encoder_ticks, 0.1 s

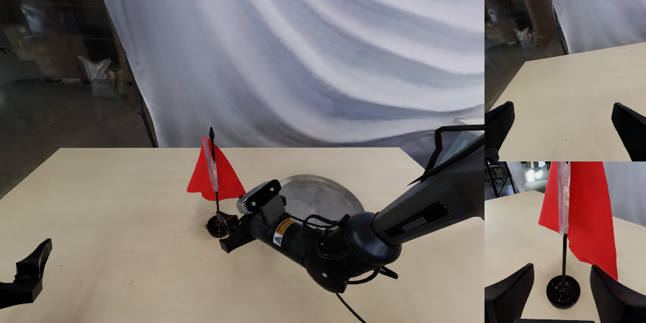R joints 42 107 -29 1 -55 1, 307 -8 124, 70 64 -32, 68 -74 0, 59. L joints 8 0 -1 6 21 7, 175 328 190, 94 19 -27, 13 -96 -25, 100. Camera -6 -12 484, 80 -3 -60, -2 -100 2
2524,3265,1723,2054,1421,2057,59,2144,2051,2036,2118,2288,2125,100

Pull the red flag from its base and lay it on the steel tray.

2523,3324,1685,2053,1377,2057,42,2144,2051,2036,2118,2288,2125,100
